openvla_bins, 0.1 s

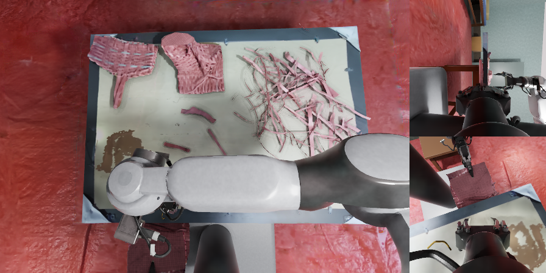R -126 191 651, -5 37 93, -95 -30 7, 64. L -157 385 689, 0 -97 24, -4 -24 -97, 4. Camera 698, -5 -12 -99

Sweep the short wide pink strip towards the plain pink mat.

132 109 129 132 129 124 176 128 128 128 128 128 128 0
